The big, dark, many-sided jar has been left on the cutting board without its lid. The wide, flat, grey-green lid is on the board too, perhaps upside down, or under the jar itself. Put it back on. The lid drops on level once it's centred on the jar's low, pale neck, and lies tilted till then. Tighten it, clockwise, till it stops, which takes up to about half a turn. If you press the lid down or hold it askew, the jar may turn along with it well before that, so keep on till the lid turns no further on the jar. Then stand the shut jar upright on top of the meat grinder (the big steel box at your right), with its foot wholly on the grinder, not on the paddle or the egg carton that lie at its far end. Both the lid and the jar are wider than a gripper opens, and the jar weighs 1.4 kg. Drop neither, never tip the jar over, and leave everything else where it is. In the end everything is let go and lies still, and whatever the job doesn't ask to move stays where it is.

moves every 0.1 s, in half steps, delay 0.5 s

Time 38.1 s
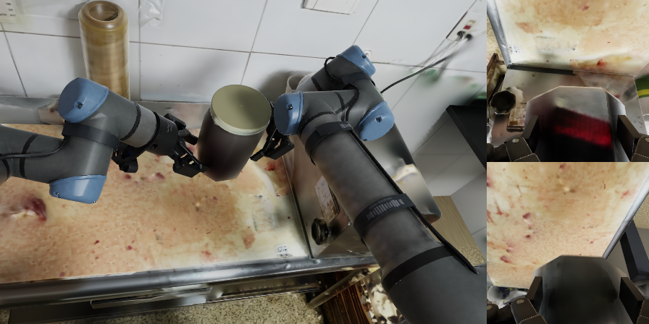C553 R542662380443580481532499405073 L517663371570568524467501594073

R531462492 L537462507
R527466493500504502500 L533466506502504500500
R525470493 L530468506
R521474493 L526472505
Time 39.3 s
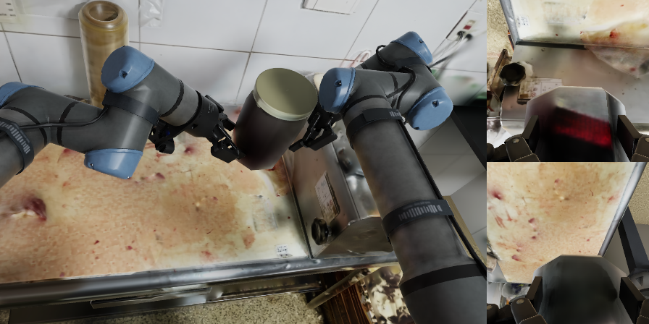C553 R559647379442580484526500403073 L534648371571568520473500596073

R495496495 L499494504
R495496495 L499494504
R495496495 L499494504
R495496495 L499494504
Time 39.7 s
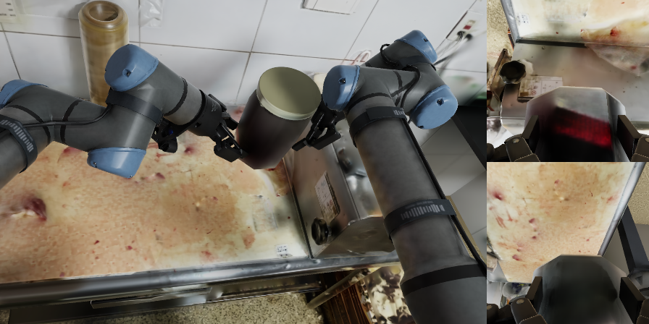C553 R560647379442580484526500403073 L535648371571568520473500596073

R495496495 L499494504
R495496495 L499494504
R495496495 L499494504
R495496495 L499494504
R495496495 L499494504
R495496495 L499494504
R495496495 L499494504
R495496495 L499494504
R495496495 L499494504
R495496495 L499494504
R495496495 L499494504
R497496494 L501494504
R499496494 L503494504
R503496494 L509494505
R507494495 L513494506
R513494496 L519494507502502498500
R515496496 L522494505
R521498495 L526494505
R523496495 L528492504
R525496495 L530492506
R525496497 L530494506
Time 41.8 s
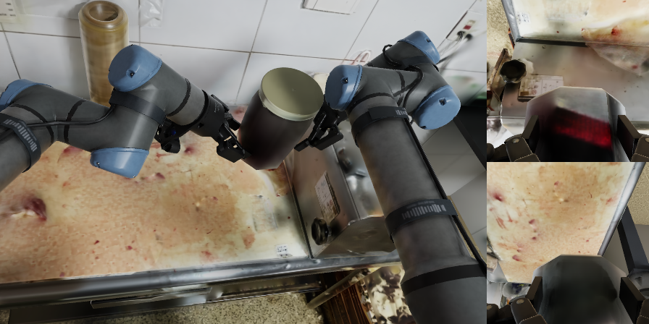C553 R562646379442580485526500403073 L537648371571568519473500596073

R525498497 L531494506
R525498497 L530494504
R525498497 L530494504
R525498497 L530494504
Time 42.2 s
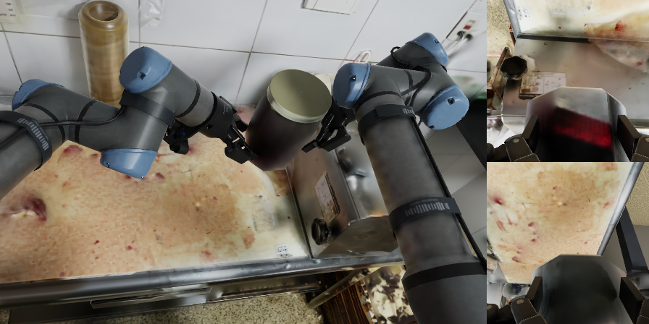C553 R566646379442580484526500403072 L541648371572567519474500597073

R525496497 L532492504
R525496497 L532492504
R525496497 L532492504
R525498497 L532494504
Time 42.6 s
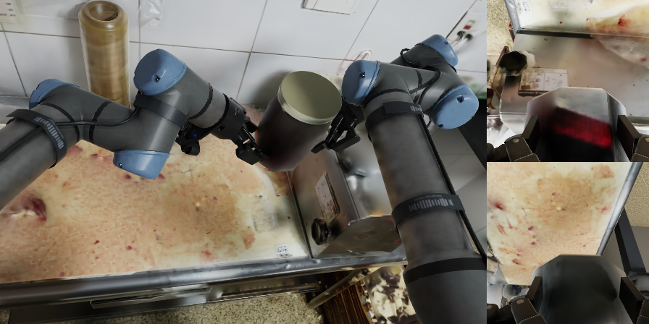C553 R572646379442580484526500403072 L547648371571567519474500597073

R523498497 L532494502
R523498497 L532494502
R525496497 L532494502
R525496497 L534492502
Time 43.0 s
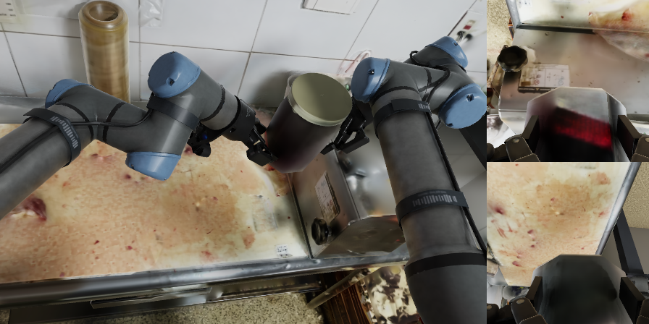C553 R577646379442580484526500403072 L552648371571567519474500597073

R525496497 L532492502
R525498497 L532494502
R525496497 L532494502
R525498497 L534494502
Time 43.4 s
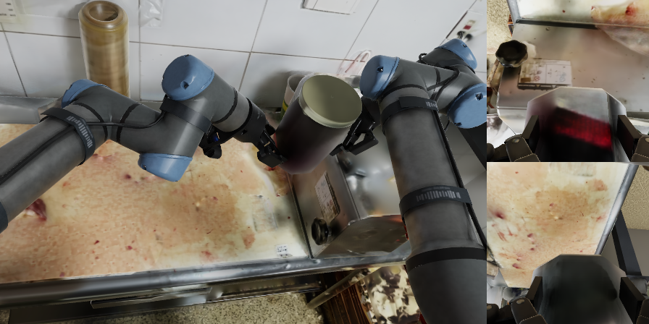C553 R582647379442580484526500403072 L557648371571567519474500596073

R524496499 L532492502
R524498499 L532494502
R524496499 L532492502
R525498497 L534494500
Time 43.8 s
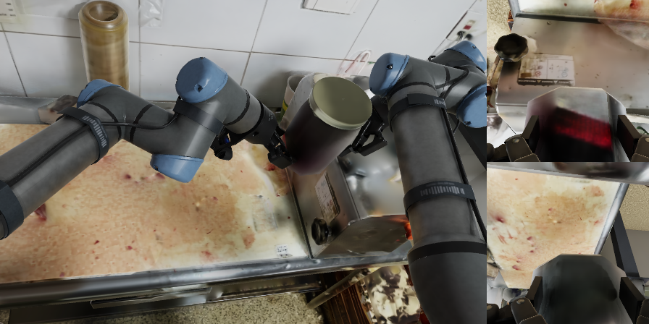C553 R588647379442580484526500403072 L563648371571567519474500596073

R525496497 L534492500
R525496497 L534494500
R525496497 L534492502
R525498497 L532494502
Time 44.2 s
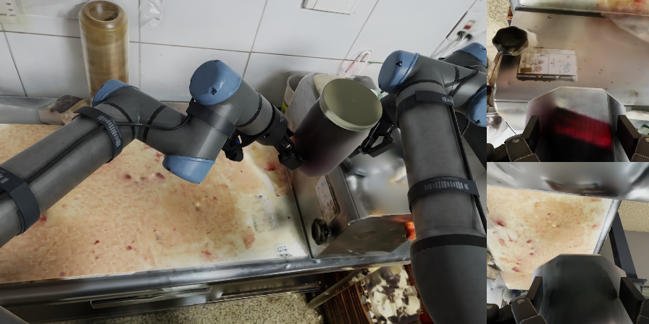C553 R593647379442580484526500403072 L568648371571567519474500596073

R525498497 L532494502
R525496497 L532494500
R525496497 L534492500
R524496499 L534492502
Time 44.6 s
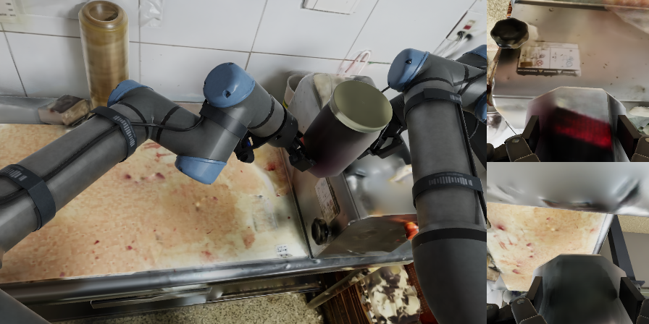C553 R599646379442580484526500403072 L574648371571567519474500596073

R524498499 L532494502
R525498497 L532494500
R525498497 L532494500
R527496497 L534492500
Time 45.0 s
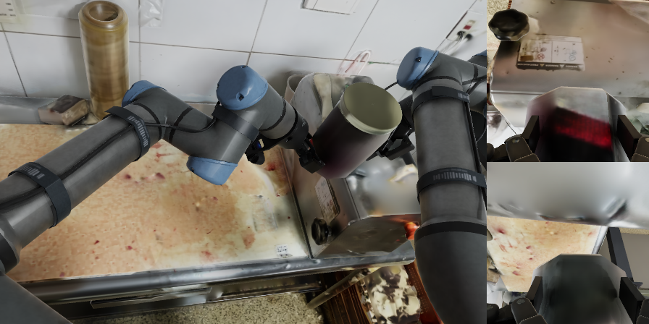C553 R604646379442580484526500403072 L579648371571567519474500596073

R525496497 L534494502
R525498497 L532494500
R525498497 L532494502
R525498497 L532494500
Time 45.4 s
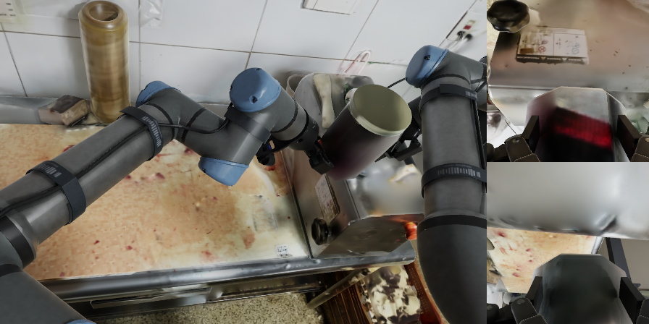C553 R610646379442580484526500403072 L585648371571567519474500596073

R525498497 L532494500
R525498497 L532494500
R525496497 L532494500
R527496497 L534494500
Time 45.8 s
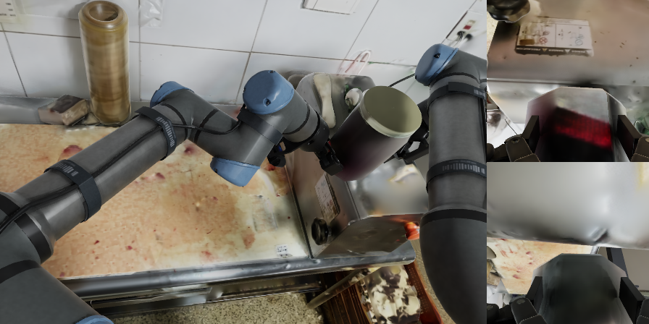C553 R615646379442580484526500403072 L590648371571567519474500596073

R525498497 L532494502
R525498497 L532494502
R525498497 L532494502
R525496497 L532494500
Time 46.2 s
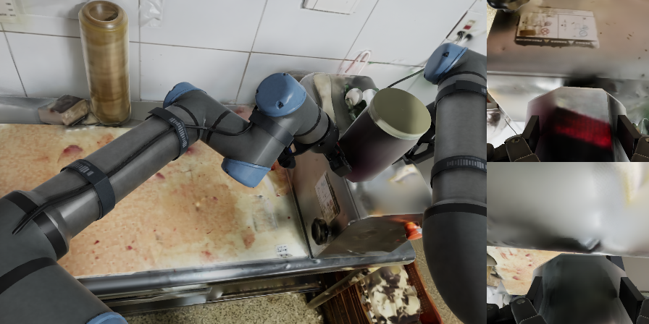C553 R620646379442580484526500403072 L595648371571567519474500596073

R514498498 L522494501
R512496498 L520494501
R512498498 L520494501
R514496498 L522494501
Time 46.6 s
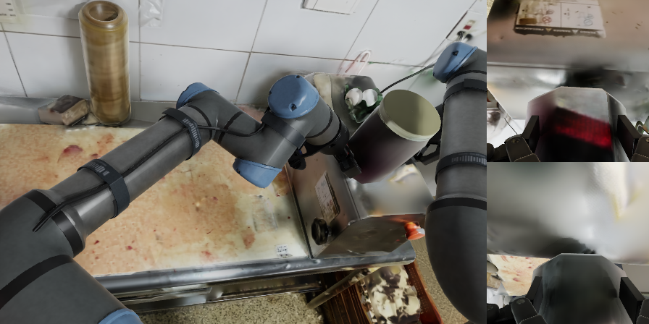C553 R626646379442580484526500403072 L601648371571567519474500597073

R512498498 L520494501
R512496498 L520494501
R512498498 L520494501
R508498497 L516494500
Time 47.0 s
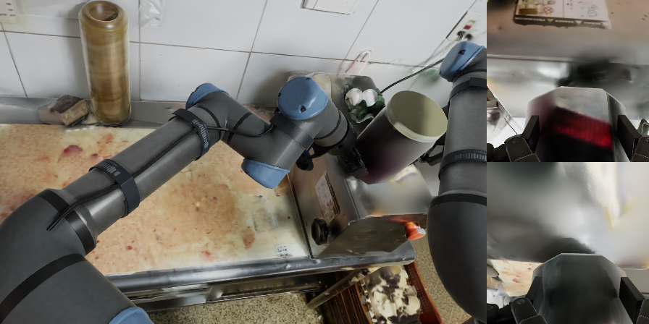C553 R630646379442580484526500403072 L605648371571567519474500596073

R506498497 L514494500
R506496497 L514494500
R508496497 L516494500
R506498497 L514494502
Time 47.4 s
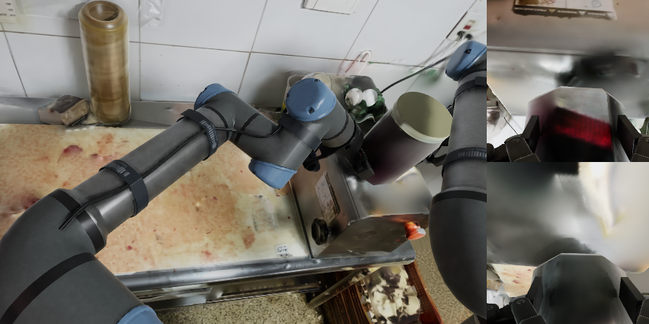C553 R633646379442580484526500403072 L608648371571567519474500596073

R506498497 L514494502
L508494501
R500496498 L508494501
R500498498 L508494501501500496500
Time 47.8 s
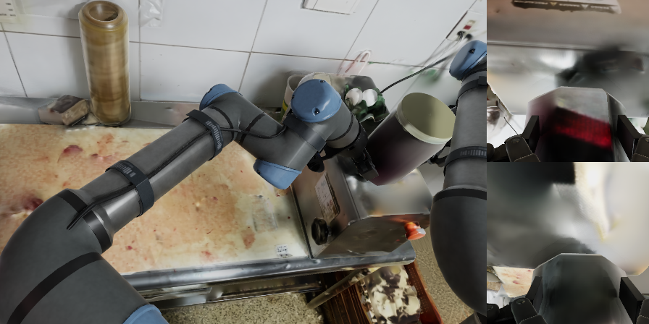C553 R635646379442580484526500403072 L610648371571567519474500596073

R502498498 L510494501
R502498496 L510494499
R501496496 L508496501
R501496496 L508494501
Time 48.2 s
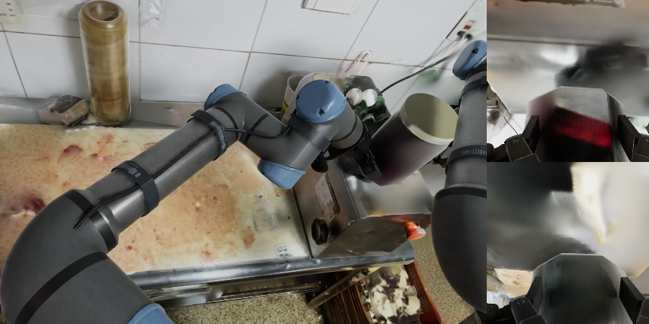C553 R637646379442580484526500403072 L611648371571567519474500597073

R500496498 L508494501
L506494501
R500496498 L506494501
R500498498 L508496501
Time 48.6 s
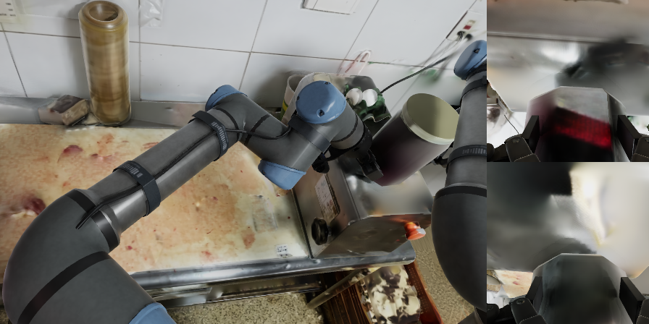C553 R638647379442580484526500403072 L613648371572567519474501596073

R502498496 L508496501
L508496501
R500496498 L508494501
R498496498 L506494501
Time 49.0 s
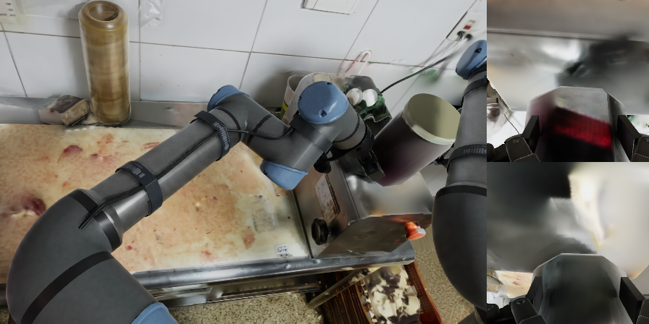C553 R638646379442580484526500403072 L613648371572567519474501596073

R498496498 L506494501
R499498496 L506494501
R498498498 L506494501
R496496498 L504494501
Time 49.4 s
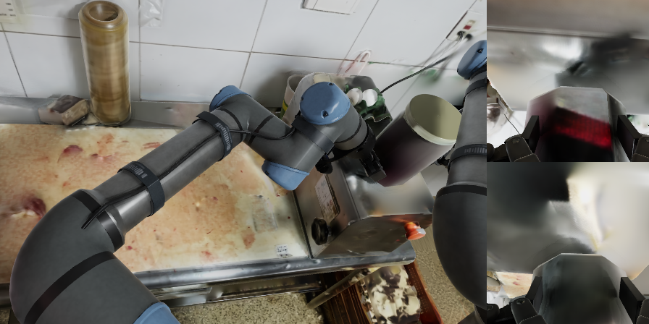C553 R640647379442580484526500403072 L615648371572567519474501597073

R496496498 L502494502
R494496497 L502494502
R494498497 L502494502
R494498497 L502494502
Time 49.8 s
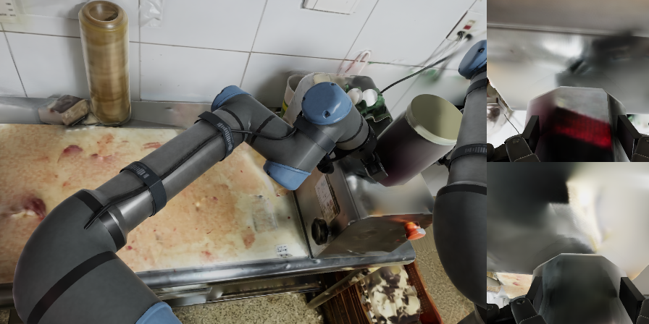C553 R640647379442580484526500403072 L615648371572567519474501597073

R494498497 L502494500
R494496497 L502494500
R494496497 L502494502
R494496497 L502494502
R494498497 L502494500
R494498497 L502494500
R494496497 L502494500
R494496497 L502494502
R494500497 L502498502
R494504497 L502502502
R494510497 L502506500
R494510497 L502506500
R494508497 L502506500
R494504497 L502502502
R494504497 L502504502
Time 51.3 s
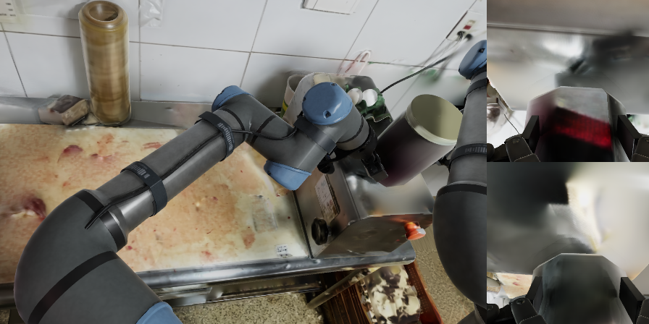C553 R640647379442580484526500403072 L615648371572567519474501596073

R494504497 L504502501
R492504497 L504502501
R492502497 L502502500
R492500497 L502502500
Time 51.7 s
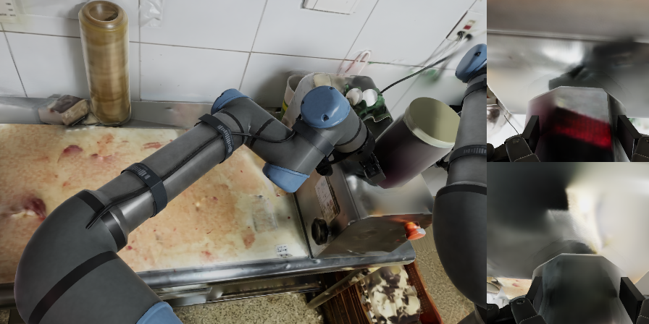C553 R640649379441580484526500403072 L615650371572567519474501596073

R492500497 L502502500
R494500497
R494502497 L502500500
R494502497 L502500500
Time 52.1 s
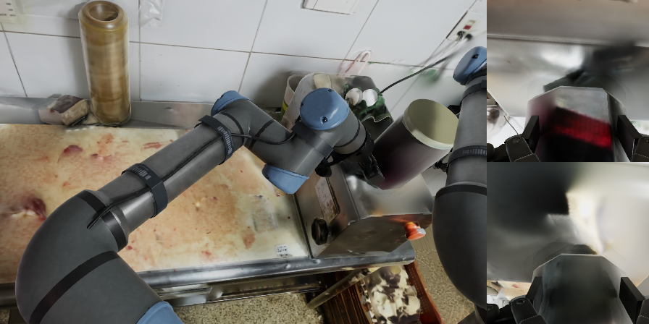C553 R640651379442580484526500403072 L615651371572567519474501596073

R492502497
R492500497 L504500501
R492500497 L504500502
R494502497 L504500501
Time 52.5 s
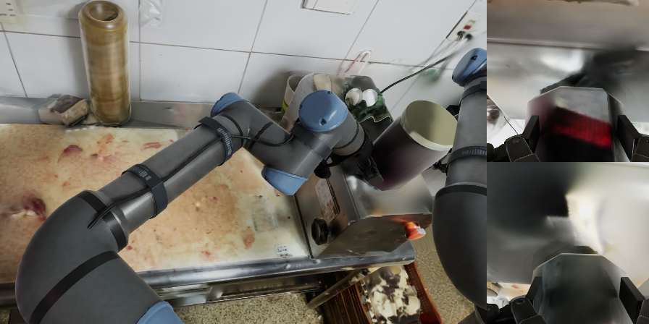C553 R640651379442580484526500403072 L615652371572567519474501596073

R492502497 L502500500
R494500497
R494498497
R495496495
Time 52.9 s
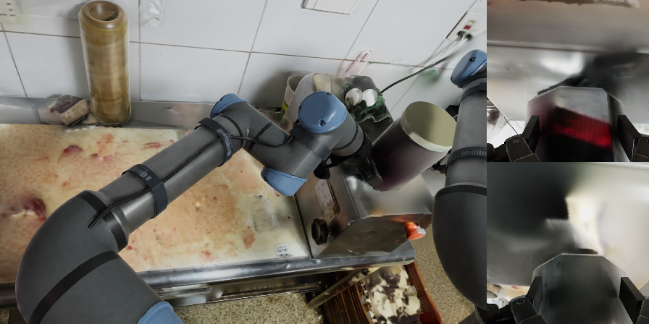C553 R640652379442580484526500403072 L615653371572567519474501596073

R495496495
R495496495 L500498500
R494496497
R494496497
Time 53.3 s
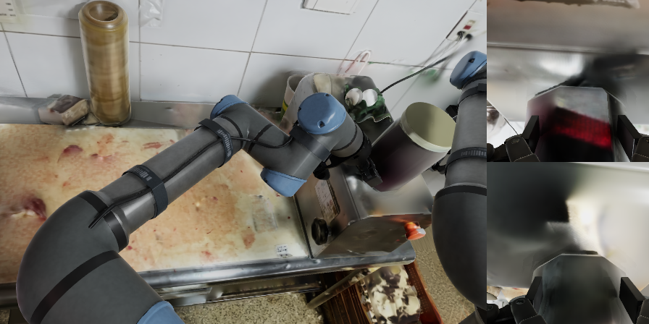C553 R640653379442580484526500403073 L616654371572566519474501596073

R494498497
R494498497
R494498497
R494498497
R494498497
R494498497
R494498497
R494498497
R498498498498498500500 L496498499502496500500
R502500500498492500500 L492496499502492500500
R516500504498492500507 L478496495502492502507
R529500510500496500508 L469496492500496502508
R545464514503500490508 L455462486499500510508
R552432517507500481500 L447430487496500518500
R552410517509500475500 L447408487495500524500
R547418514507500477500 L451414488493500521500
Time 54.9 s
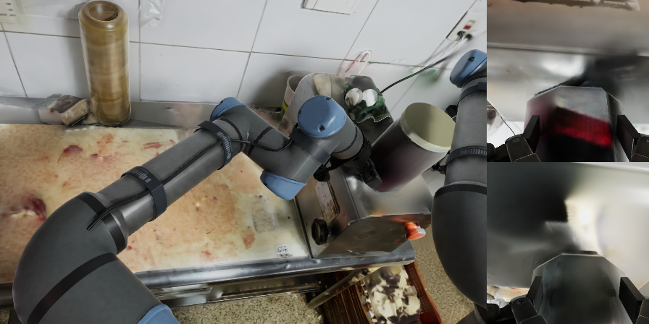C553 R641653379442579482529499404072 L614654371571566522471500596072

R535444511504500484500 L463440491496500516500
R527468508503500490500 L470462494497500508500
R514490504 L484486498
R508496501 L492490499
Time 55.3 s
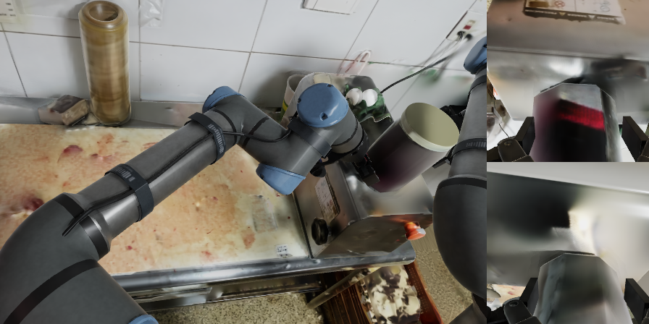C553 R650643382450585484529500404080 L606644368565573520471500596080

hold
hold
hold
hold
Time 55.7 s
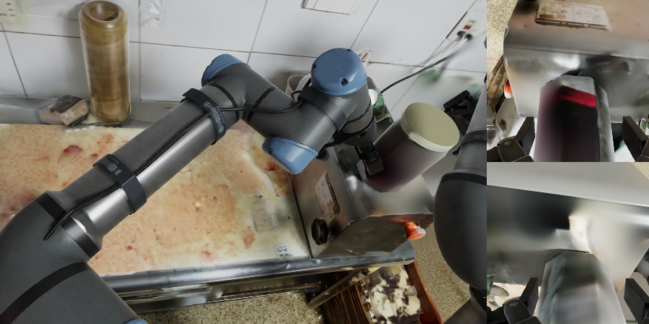C553 R655636383456589487529500404080 L600636367560578518471500596080

hold
hold
hold
hold
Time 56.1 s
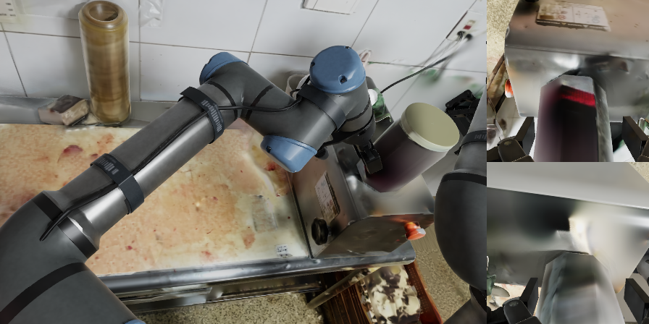C553 R655636384456589487529500404080 L600636366560578518471500596080

hold
hold
hold
hold
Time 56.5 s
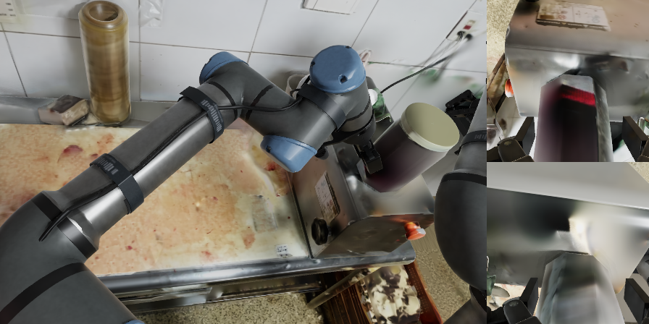C553 R655636384456589487529500404080 L600636366560578518471500596080

hold
hold
hold
hold
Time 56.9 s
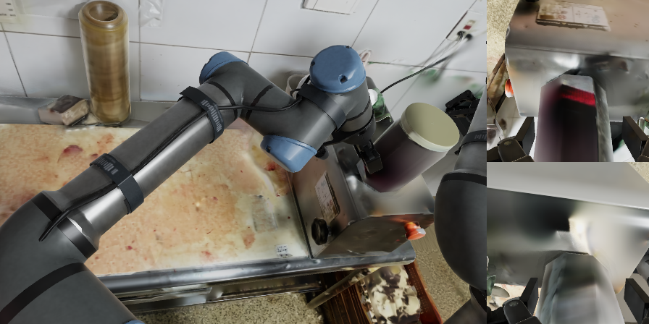C553 R655636384456589487529500404080 L600636366560578518471500596080

done
